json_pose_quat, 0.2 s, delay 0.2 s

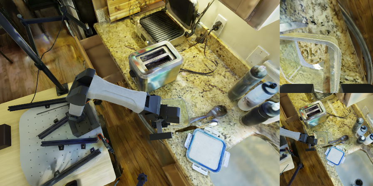R 382 -201 110, 35 6 -93, -86 42 -30, 7. Camera 156 -398 826, 22 40 -89, 88 -48 0
{"arm": {"position": [0.382, -0.201, 0.110], "rotation": [0.166, -0.531, 0.828, -0.072], "gripper": 0.007}}

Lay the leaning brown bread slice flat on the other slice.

{"arm": {"position": [0.386, -0.207, 0.115], "rotation": [0.176, -0.534, 0.823, -0.080], "gripper": 0.006}}
